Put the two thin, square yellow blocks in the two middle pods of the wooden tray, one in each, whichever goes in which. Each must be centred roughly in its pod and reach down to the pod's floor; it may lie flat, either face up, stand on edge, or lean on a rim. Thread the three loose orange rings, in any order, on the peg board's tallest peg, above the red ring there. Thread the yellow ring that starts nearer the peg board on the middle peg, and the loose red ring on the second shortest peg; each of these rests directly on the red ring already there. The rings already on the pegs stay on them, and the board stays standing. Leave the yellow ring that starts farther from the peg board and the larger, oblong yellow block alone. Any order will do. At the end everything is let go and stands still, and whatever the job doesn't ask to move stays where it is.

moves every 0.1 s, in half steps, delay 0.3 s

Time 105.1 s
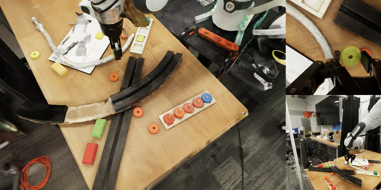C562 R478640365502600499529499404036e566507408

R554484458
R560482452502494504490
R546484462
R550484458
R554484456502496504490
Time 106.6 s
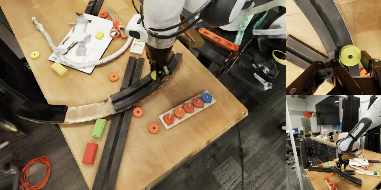C562 R514635339502600499540499409036e580501408

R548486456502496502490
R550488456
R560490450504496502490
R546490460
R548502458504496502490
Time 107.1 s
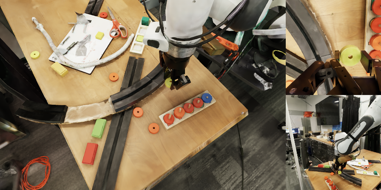C562 R525634330501600499544498410036e583500408

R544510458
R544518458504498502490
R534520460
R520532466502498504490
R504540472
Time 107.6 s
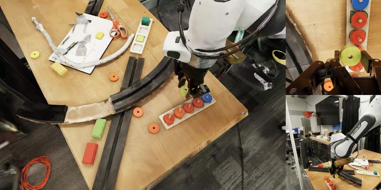C562 R537634323502600499547498412036e586501406

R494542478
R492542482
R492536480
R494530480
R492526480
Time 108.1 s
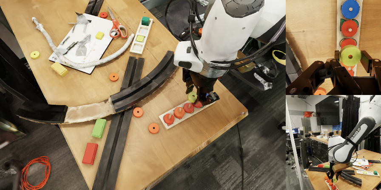C562 R542639319501600499549499413036e586502403

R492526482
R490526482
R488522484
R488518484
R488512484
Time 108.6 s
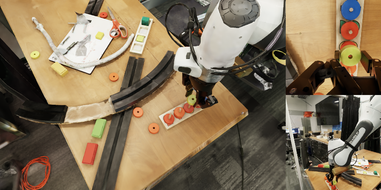C562 R543643319501600499549499413036e584503401

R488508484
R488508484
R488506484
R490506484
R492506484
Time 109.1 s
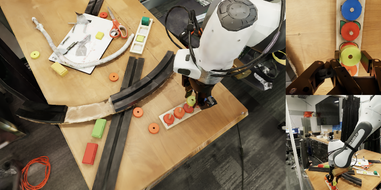C562 R543645319501600499549499413036e584504399

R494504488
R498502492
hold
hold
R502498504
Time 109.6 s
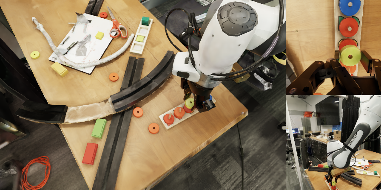C562 R541645317500600499548500412036e583505398

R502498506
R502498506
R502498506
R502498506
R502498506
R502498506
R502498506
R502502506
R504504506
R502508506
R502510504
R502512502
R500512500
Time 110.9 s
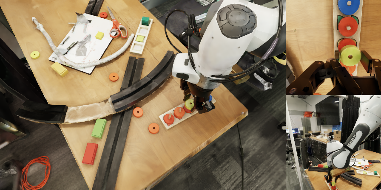C562 R541646317500600500548500412036e583505397

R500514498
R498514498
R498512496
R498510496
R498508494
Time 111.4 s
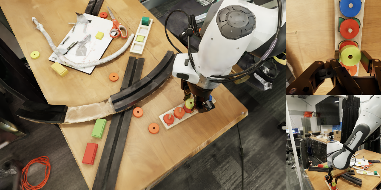C562 R542647318500600500548500412036e582505397

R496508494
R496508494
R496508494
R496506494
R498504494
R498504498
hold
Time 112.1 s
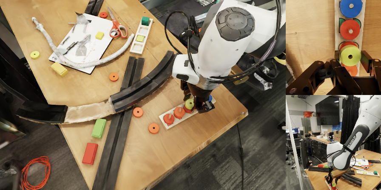C562 R542648318500600500548500412036e582506396

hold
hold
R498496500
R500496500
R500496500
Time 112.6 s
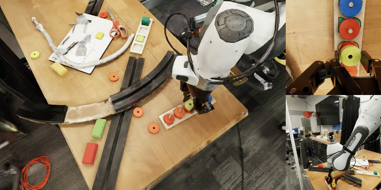C562 R542649317500600500548500413036e582506396

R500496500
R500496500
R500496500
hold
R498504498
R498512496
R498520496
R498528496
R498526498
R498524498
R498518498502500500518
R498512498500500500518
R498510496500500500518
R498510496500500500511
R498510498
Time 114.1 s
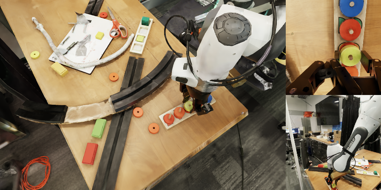C562 R542651317500600500548500413040e581507395

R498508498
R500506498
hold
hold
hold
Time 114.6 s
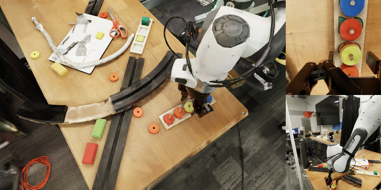C562 R541652317500600500548500412054e581508394

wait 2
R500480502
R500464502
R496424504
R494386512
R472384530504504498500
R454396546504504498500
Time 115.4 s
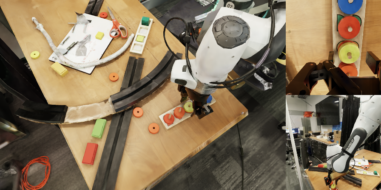C562 R541651316499600499548500413054e581507394

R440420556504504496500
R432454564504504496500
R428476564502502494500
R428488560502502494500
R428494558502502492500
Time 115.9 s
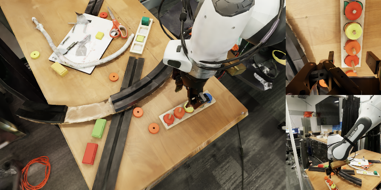C562 R532635318497600499545500411054e584502402

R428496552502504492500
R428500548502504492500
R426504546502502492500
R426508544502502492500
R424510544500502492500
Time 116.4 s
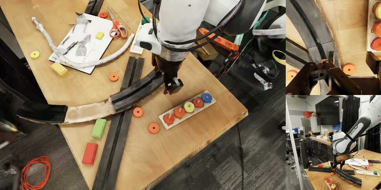C562 R516633329497600500542501409054e581502405

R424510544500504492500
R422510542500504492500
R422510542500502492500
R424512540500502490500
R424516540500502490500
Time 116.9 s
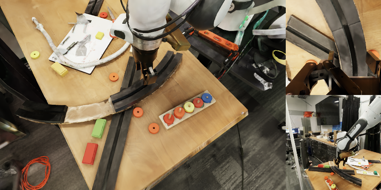C562 R500634338496600500538501408054e575504405

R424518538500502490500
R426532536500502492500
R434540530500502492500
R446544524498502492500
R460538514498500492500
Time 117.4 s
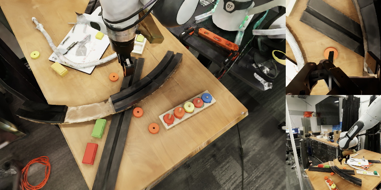C562 R484636347497600501535502406054e569507404

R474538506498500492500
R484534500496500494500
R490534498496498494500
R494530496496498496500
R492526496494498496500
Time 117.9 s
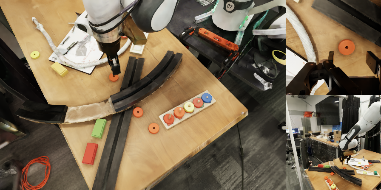C562 R475643352498600502532503405054e562512401

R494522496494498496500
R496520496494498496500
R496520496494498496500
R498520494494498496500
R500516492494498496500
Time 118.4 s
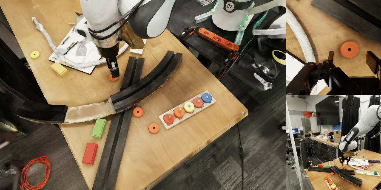C562 R473648353499600503532503405054e559515400

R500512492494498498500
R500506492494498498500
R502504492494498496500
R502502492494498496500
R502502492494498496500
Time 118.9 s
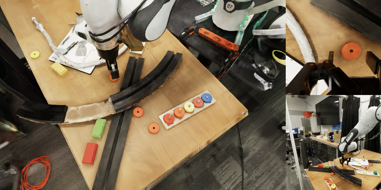C562 R473651353499600503532503405054e558516399

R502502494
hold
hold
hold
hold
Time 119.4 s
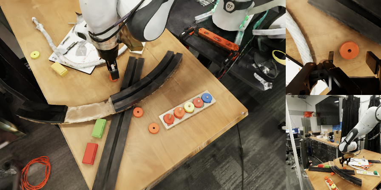C562 R473651352500600500532500405054e558516399

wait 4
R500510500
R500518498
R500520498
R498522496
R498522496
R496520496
